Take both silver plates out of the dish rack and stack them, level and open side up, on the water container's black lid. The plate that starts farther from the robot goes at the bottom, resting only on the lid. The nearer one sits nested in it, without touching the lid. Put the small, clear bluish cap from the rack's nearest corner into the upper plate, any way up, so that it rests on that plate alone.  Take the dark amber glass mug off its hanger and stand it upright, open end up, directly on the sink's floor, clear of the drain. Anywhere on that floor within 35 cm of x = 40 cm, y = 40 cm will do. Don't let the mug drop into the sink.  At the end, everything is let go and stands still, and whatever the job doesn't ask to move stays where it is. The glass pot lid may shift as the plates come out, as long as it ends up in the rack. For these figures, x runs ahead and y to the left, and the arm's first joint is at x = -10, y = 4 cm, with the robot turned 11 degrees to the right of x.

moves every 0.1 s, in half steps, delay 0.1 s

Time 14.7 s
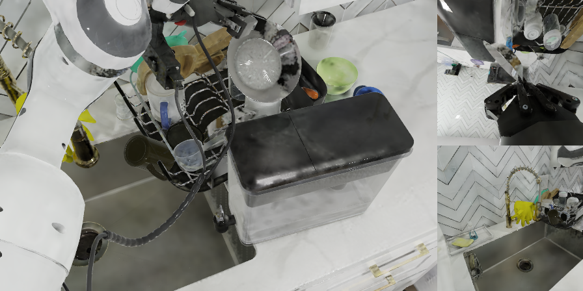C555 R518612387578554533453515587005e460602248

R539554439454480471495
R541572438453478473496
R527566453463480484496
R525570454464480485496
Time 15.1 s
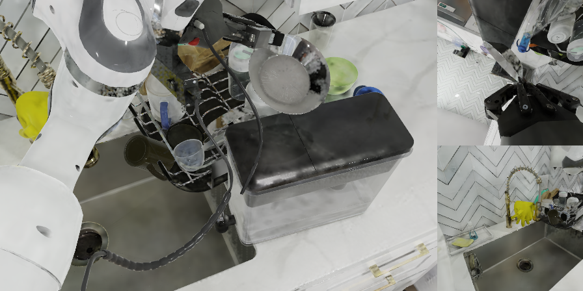C555 R525615380586544526455540580005e458599244

R520564457467480486496
R519560460467480486496
R509550467474482494496
R507546471477484497496
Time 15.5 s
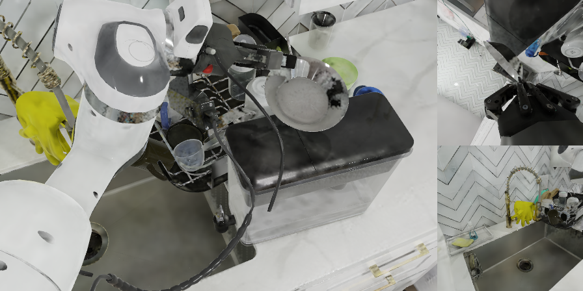C555 R530622375590537524458554573005e457596240

R504538475480484497496
R503536477480484497496
R502534478481486499496
R500532479482486501496
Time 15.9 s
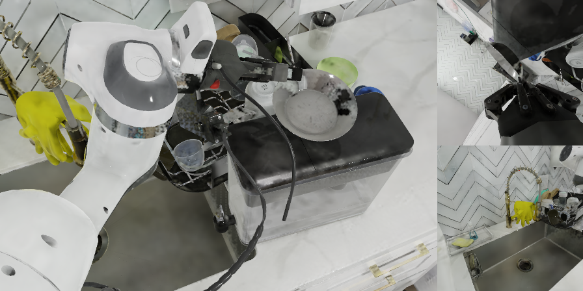C555 R533626373591534524459561568005e457594239

R499530482484486500496
R499528482484486500496
R499528482484488500496
R496526484486488503496
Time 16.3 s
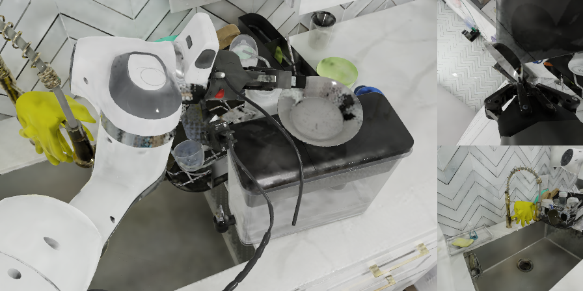C555 R535628371592532524460566564005e457594238

R493520488489490504496
R491516491490490506496
R489514492492490507496
R490512494492490507496
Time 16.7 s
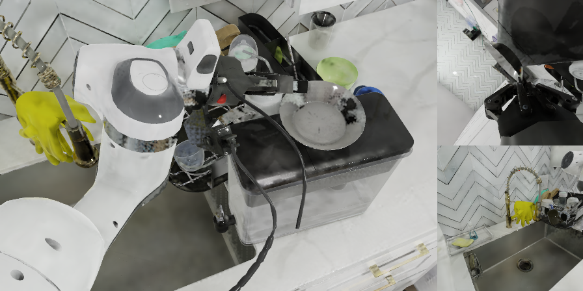C555 R535630370592531524461568563005e457593237

R490512494492490507496
R492510493494492506496
R494506494496494505496
R497504495
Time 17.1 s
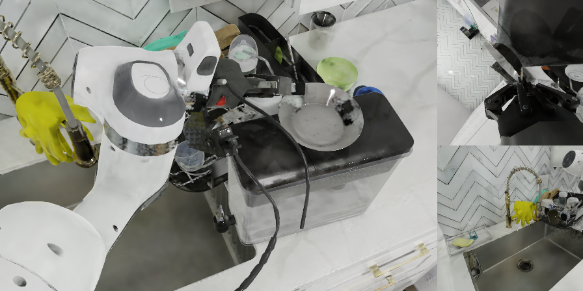C555 R534631370591534526458568559005e458592236

hold
hold
hold
R500498504
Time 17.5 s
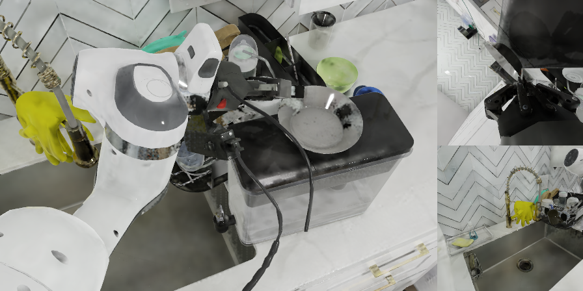C555 R534631369590535527456568558005e459591234

R500498504
R502498503
R502498503
R502498503
R502498503
R502498503
R502498503
R502498503
R502498503
R502498503
R502498503
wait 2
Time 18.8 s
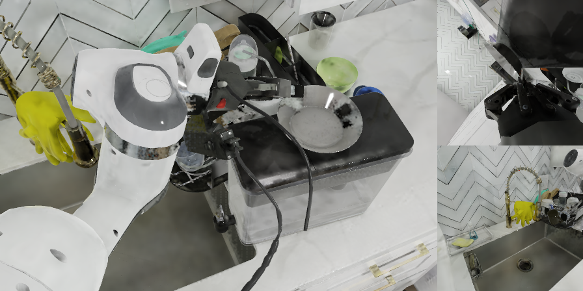C555 R534631369590535527456569558005e459591234

hold
hold
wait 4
R497510499497500499496
R497518499
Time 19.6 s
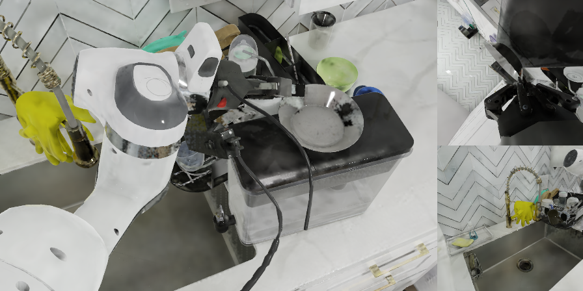C555 R534631370590534527457568558005e459591235

R496526497495498498496
R498528497495498498496
R497528495495498498496
R499528494495498498496
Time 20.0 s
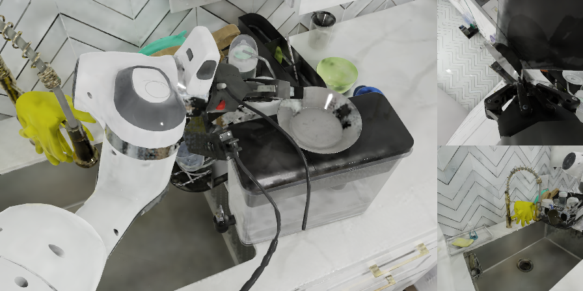C555 R534633370590534526457570557005e458592236

R499528494495496498496
R497528495496496500496
R497524495
R495518496
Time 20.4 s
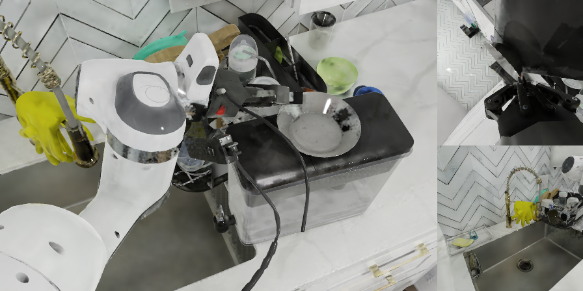C555 R534636369591533526458572556005e457593236

R496512497
R496510497
R496510497
R498508497
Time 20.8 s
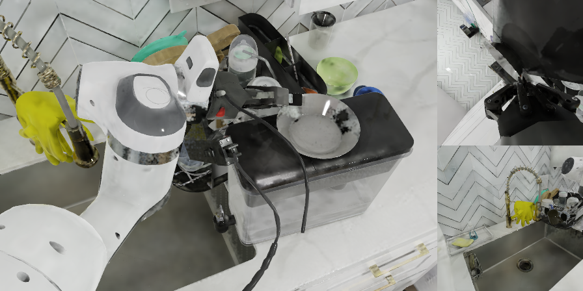C555 R534637370591533526458572555005e457593236

R497506495
R497504495
R499504494
R499504494
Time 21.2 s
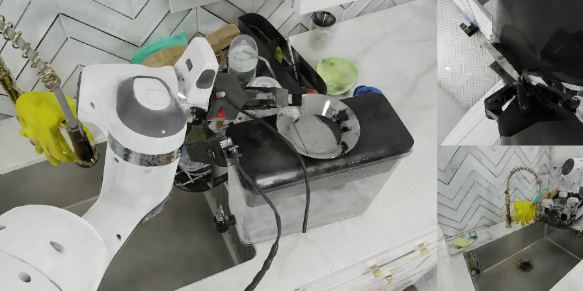C555 R534637370591533527458572555005e457593236

R499504494
R498504497
R498506497
R499506498
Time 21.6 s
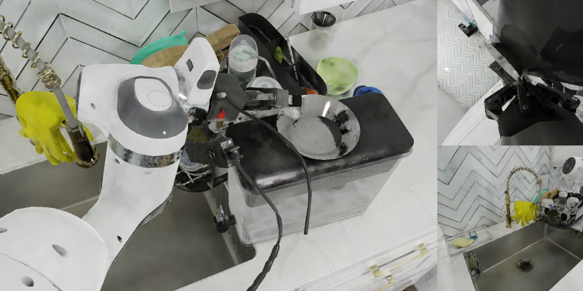C555 R534637369590534527457572555005e458592235

R499506498
R499506498
R499506498
R499504498
R499504498
R499504498
R499504498
R500504500
R493490508500500500540
R487474518500502500540
R472460532501504511540
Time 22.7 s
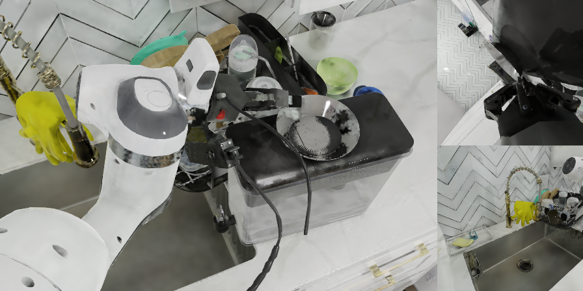C555 R533638369590534527456572555012e458592235

R463442544505510520531
R454432553507514528522
R449432561508518535512
R440456561509518536500
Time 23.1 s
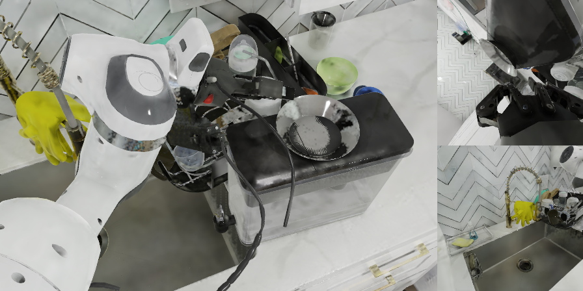C555 R527634372585546525449563559046e459593237

R434480562508518539500
R427506559508518539500
R422524557508518539500
R419532556508518539500
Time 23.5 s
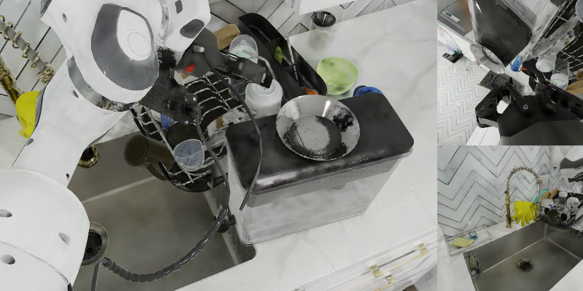C555 R516633377574565520442545568047e460598244

R418536555508518539500
R429550549511518540500
R442558544512516537500
R460554536508514527500
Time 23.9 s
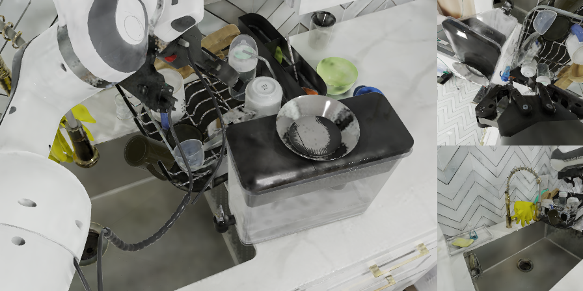C555 R504640381558579518440528575047e461605251

R480552525506510519500
R492546518503508514500
R497542515504506511500
R500538516505504509500
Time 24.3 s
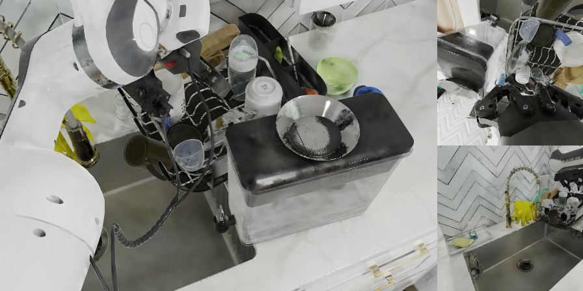C555 R501648383550585517441519579047e463607253

R502534515504502507500
R501532513504502507500
R500528512504502507500
R499524510504500507500
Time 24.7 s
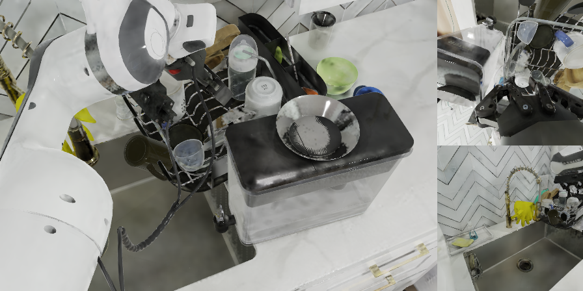C555 R502653384547587516442516580047e463607254

R499522510504500507500
R498520508503500505500
R498512505
R497506506
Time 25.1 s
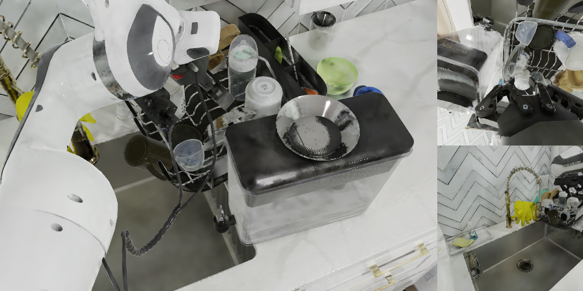C555 R502656384546587516443515581047e463607254

R497502506
R497500506
R497500506
R497500506
R498500505
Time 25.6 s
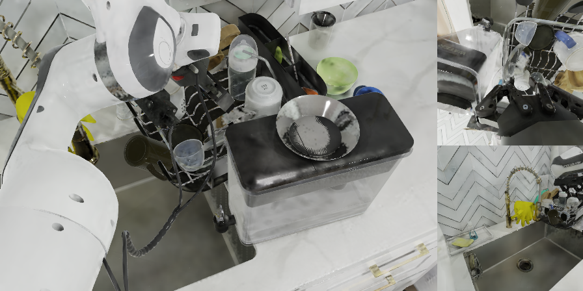C555 R502657384545588517443514581047e463607254

hold
hold
hold
hold
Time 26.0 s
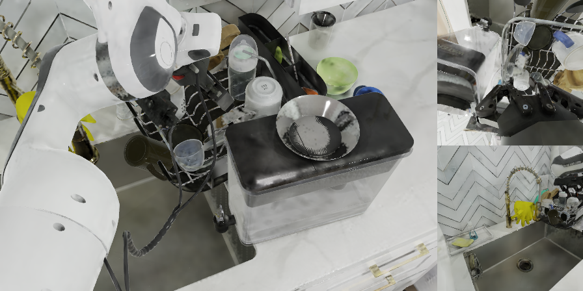C555 R502657385544588518443513581047e464608254

hold
R510518506
R520538512500496500500
R529556516
R536570519500494500500
R533566518499494498500
R527560519499494498500
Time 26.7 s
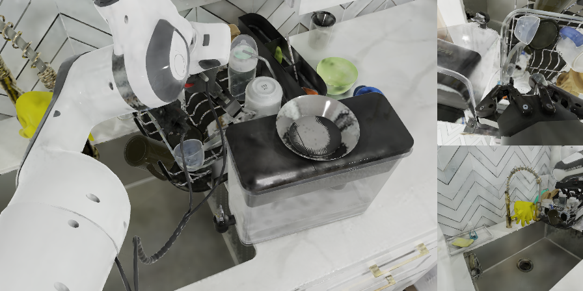C555 R506663386543588519442511581047e465608254

R516542516
R508528514
R504518511
R503514510
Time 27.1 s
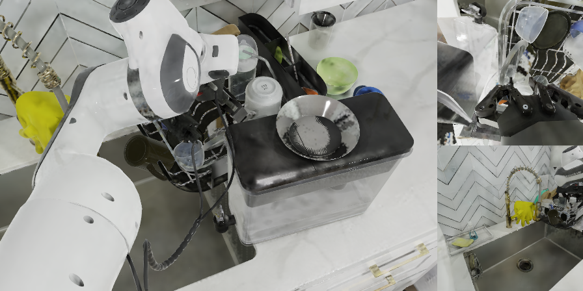C555 R508669388543588520441511580047e465609255

R501512511
R499512514
R497506527508500502500
R494498538517500506500
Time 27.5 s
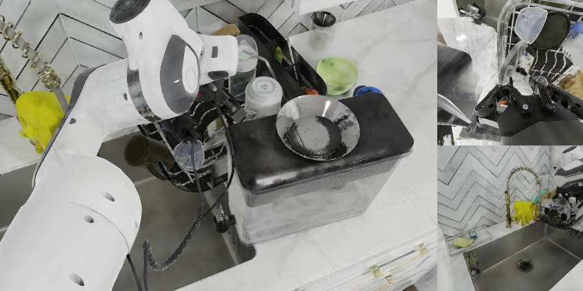C555 R507669388543588520441511580047e465609255

R499496547527504508500
R502498545533508509500
R506502540534514511500
R510504534535516513500
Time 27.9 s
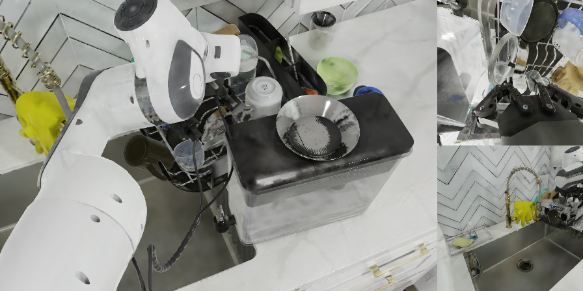C555 R507668396540586532441497581047e466609255

R512504525532520516500
R514504517529522518500
R516506507520526523500
R513506499513528527500
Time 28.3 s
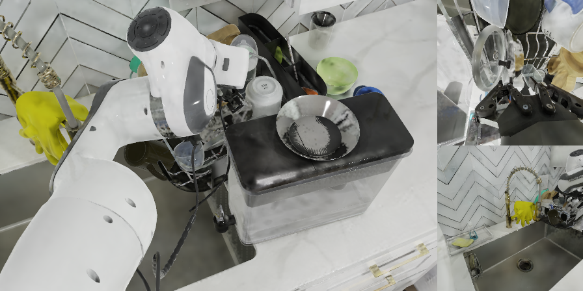C555 R509669401536583542450479584047e467609255

R512508498509530529500
R510508497508530530500
R508510498505530529500
R506510499503530530500
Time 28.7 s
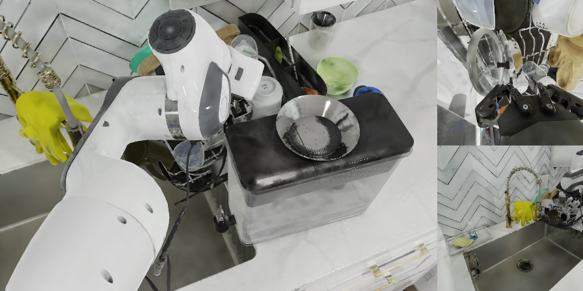C555 R511670400530585543466467588047e469608255

R504510500503530530500
R505508502503530530500
R506510503501530531500
R506512503501530531500
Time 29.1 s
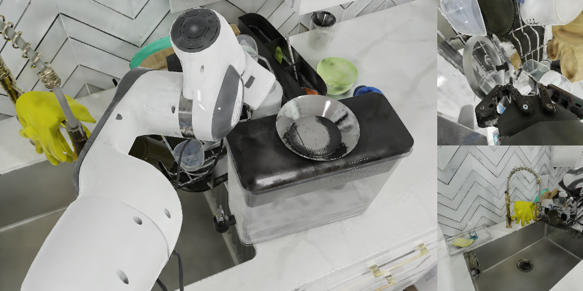C555 R513672400523588542484460590047e471609255

R507512505501530531500
R508514507501530531500
R506516506499520523500
R503518505498512513500
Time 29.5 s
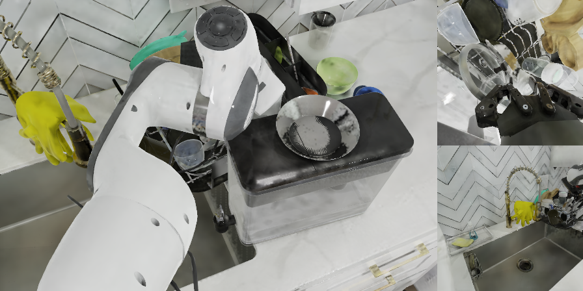C555 R514671400513589543505456590047e474609256

R501518506496506505500
R500518504495504503500
R500518504494504501500
R500518504494504501500
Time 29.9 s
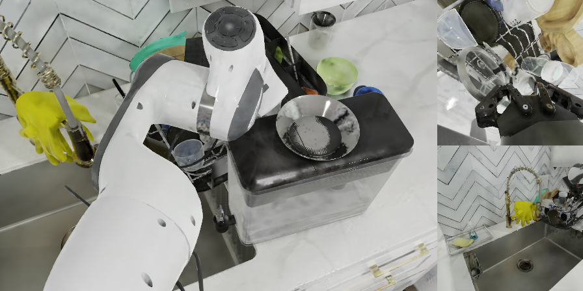C555 R514672400512589543508456589047e475609256

R502516503
R505512504
R506508503
R505504502
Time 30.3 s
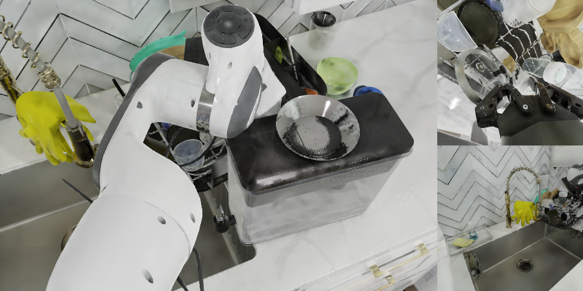C555 R513674400512590541510458590047e475611257

R504500500
R503498498
R503498498
R503498498
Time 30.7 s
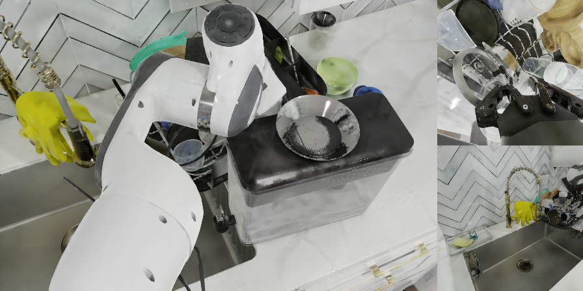C555 R514674401512590541510458590047e475612258

R503498489506504503460
R505498481513508507460
R504500479513508507460
R500502475507506505467
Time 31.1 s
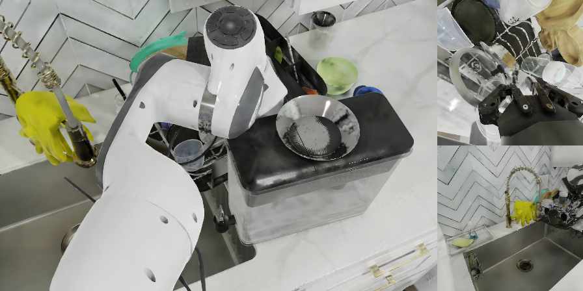C555 R515673401513589543511455589029e476611257

R493502474505502504477
R489498481504502503486e492470477
R489484484510502501500
R488474482512500500500
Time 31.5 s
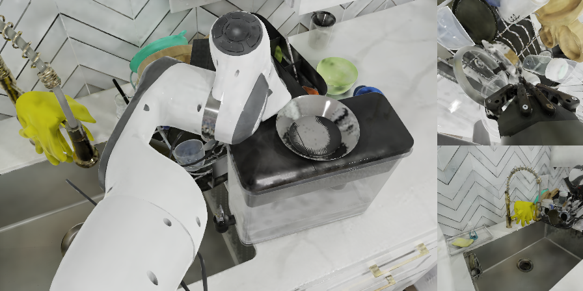C555 R516674400512589544514455588004e476609256

R486458483514500497500
R484444484515500494497
R479430487516498491497
R474420490519498489497
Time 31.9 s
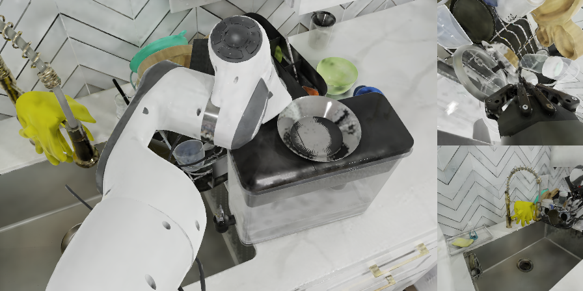C555 R517671400514587548513451586003e475607254

R466418496523500487497
R458420503525502488497
R454420507527502487497
R455422505527502487497
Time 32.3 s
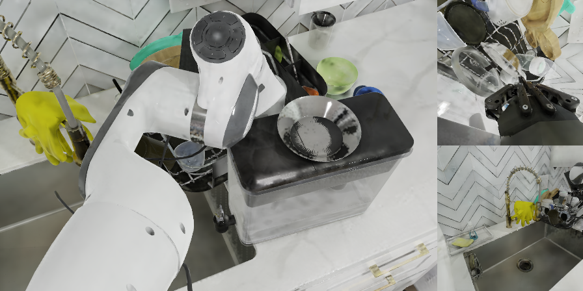C555 R514661402519581555511442581004e472603251

R464414497524502477497
R471404489521502472497
R472396483510500465497
R471392482503500460497
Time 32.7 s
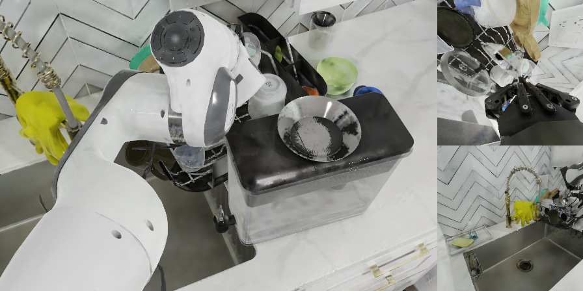C555 R511650405529572563504433574003e467601249

R479420482500500470497
R484448484500500484497
R490472487501500493497
R496482489
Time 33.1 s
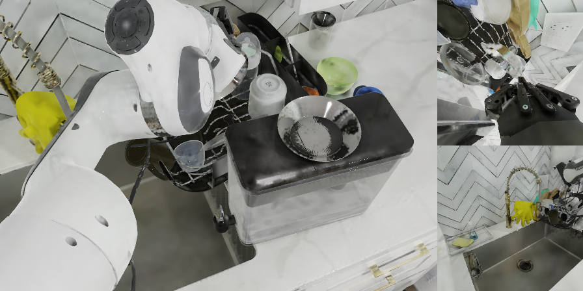C555 R508640404539567563495433574003e463600246

R496484489
R491486491
R488488491
R489490492
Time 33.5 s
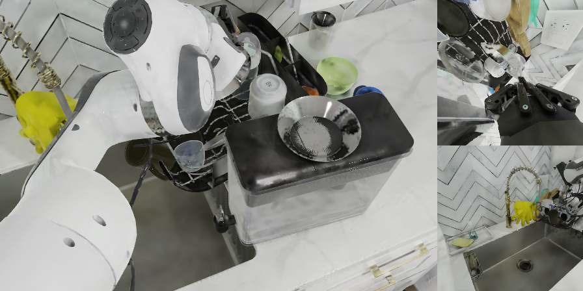C555 R509639404540566563494433574003e463600246

R493494492
R498500492
R501504493
R502504495
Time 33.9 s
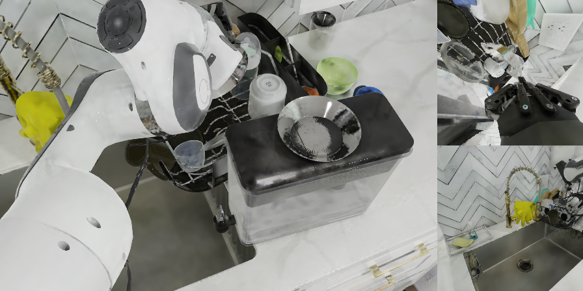C555 R508637403540566563494433574003e463599245

hold
hold
hold
R500498504
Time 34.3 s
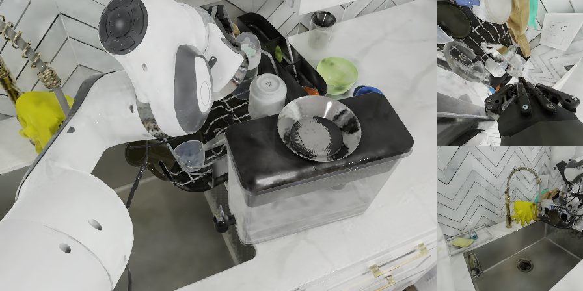C555 R508638402540567563494433574003e463598245

R500498504
R500498504
R500498504
R500498504
R500498504
R500498504
R500498504
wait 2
R503480498490494490497
R508462493478490478497
R510446490469488469497
R514436488464488465497
R516436487463488463497
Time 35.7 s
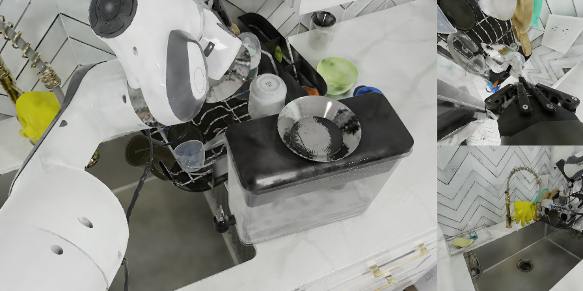C555 R508633401543568559485441579003e463598245

R519440489462486461497
R523450487461486460497
R526456485461486460497
R527458483461486460497
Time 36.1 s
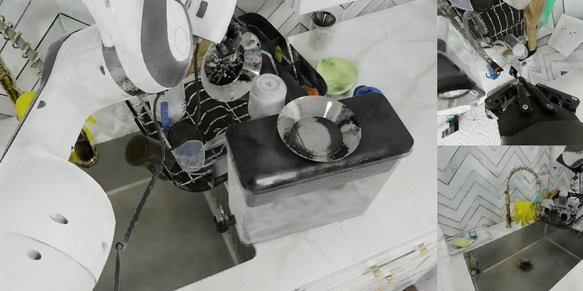C555 R510623396551570550470459586003e463599246

R529458482461486460497
R528456480461486460497
R527456478460486458497
R528460475460486458497
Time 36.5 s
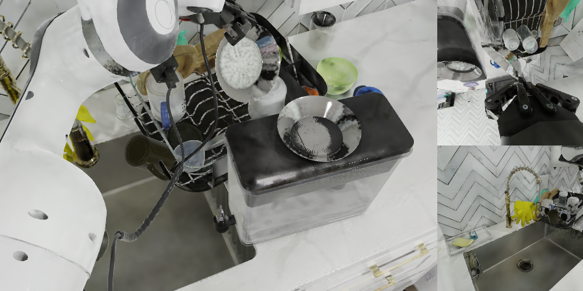C555 R514616392560568542458481589003e463601248

R527462474460486458497
R531476469460488458497
R532488466460488458497
R534510458460488458497
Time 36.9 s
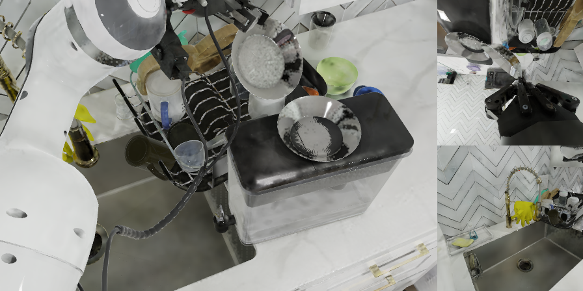C555 R518609388570561536451506587003e463602249

R534532451460486461497
R535550444459486463497
R537560438458484466497
R536562437458482471497
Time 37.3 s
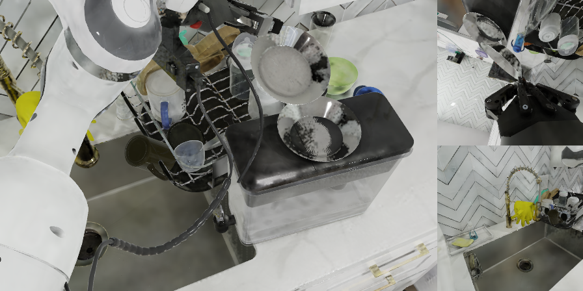C555 R524611383582550529452532582003e460600246

R531560441464484477497
R524554448469484481497
R513540461476488490497
R508532466480488493497
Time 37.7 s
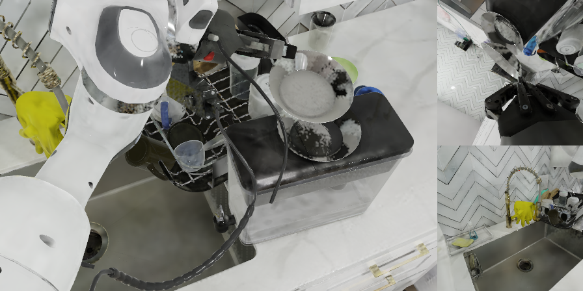C555 R530618376587542526454551573003e458596241

R507524471483490494497
R508520473484490493497
R509520475484490493497
R508518477486492492497
